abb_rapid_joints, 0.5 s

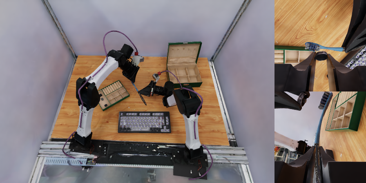R joints 22 131 59 77 -60 75, 358 20 98, 13 99 4, 33 0 -95, 9. L joints -24 123 121 -65 20 10, 412 72 148, 18 -45 -88, -62 -74 25, 19. Camera -146 -47 954, 50 9 -86, 13 -99 -3
T_ROB_R: MoveAbsJ [22.2,131.0,59.0,76.8,-60.3,74.8], vmax, fine, tool0;
T_ROB_R: g_MoveTo 8.5;
T_ROB_L: MoveAbsJ [-23.8,123.4,120.5,-65.1,19.9,9.5], vmax, fine, tool0;
T_ROB_L: g_MoveTo 19.1;

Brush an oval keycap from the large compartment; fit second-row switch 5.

T_ROB_R: g_MoveTo 0.0;
T_ROB_L: MoveAbsJ [-23.7,123.7,118.3,-64.1,20.5,15.1], vmax, fine, tool0;
T_ROB_L: g_MoveTo 0.0;
